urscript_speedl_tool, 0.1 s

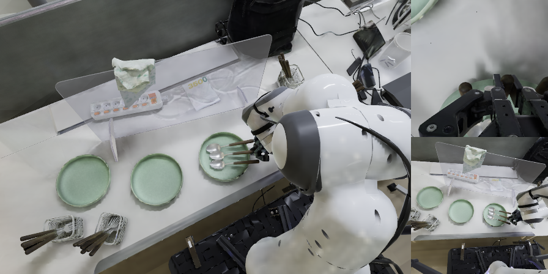R 194 992 347, -31 95 -2, 6 0 -100, 15. Camera 1039, 0 92 38, 100 0 0

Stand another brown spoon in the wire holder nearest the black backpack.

speedl(in_tool([-0.013, -0.001, -0.045, 0.00, 0.00, 0.00]), a=5)
rq_move(255)
